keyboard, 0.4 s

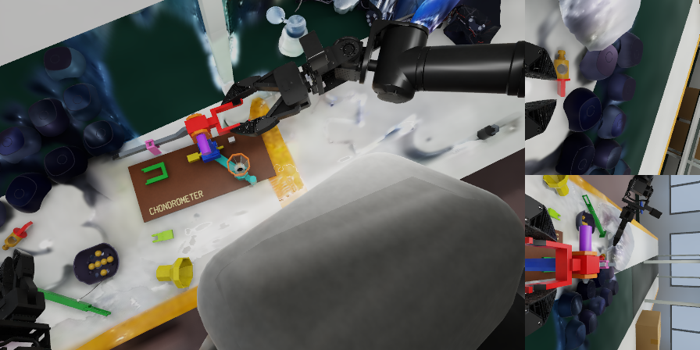R -67 661 254, -91 26 -33, -34 0 94, 53. L -540 771 -25, -50 49 71, 73 -19 65, 22. Camera 873, 0 98 20, 100 0 0

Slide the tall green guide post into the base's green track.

R> x41 L> d28 f32 s52 k8 q15 l3 z2
